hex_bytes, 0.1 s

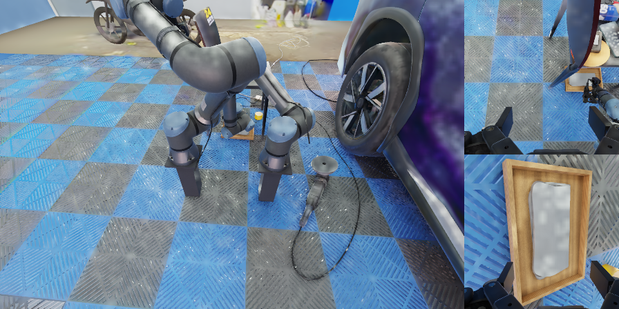R 44 940 1186, 5 87 49, 9 -50 86, 87. L -273 308 1051, 5 87 48, 100 -2 -7, 87. Camera 1054, 0 73 68, 100 0 0

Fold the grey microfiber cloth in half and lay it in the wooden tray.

done
